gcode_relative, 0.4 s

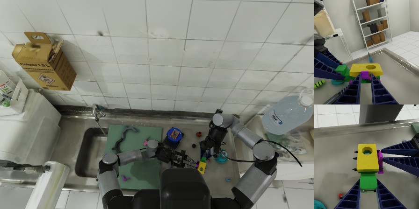R 262 -221 100, -64 33 -70, 31 94 16, 26. L 224 -169 103, -35 -94 0, -91 34 -25, 19. Camera 58 50 1170, 48 0 -88, -2 -100 -1

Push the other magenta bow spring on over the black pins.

T1 G91 G1 X0.0 Y0.0 Z0.0 A0.0 B0.0 C0.0 S0.0
T2 G91 G1 X1.9 Y5.8 Z0.0 A0.0 B0.0 C0.0 S18.9
